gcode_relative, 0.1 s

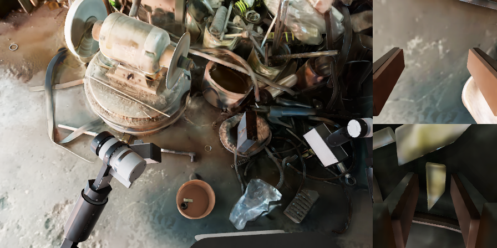R 456 -335 14, 0 0 -100, -91 -41 0, 23. L 422 279 132, 9 -25 -97, 0 -97 25, 48. Camera 222 201 950, 37 -6 -93, -5 -100 5

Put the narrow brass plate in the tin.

T1 G91 G1 X0.0 Y0.0 Z0.0 A0.0 B0.0 C0.0 S16.9
T2 G91 G1 X0.0 Y0.0 Z0.0 A0.0 B0.0 C0.0 S46.4
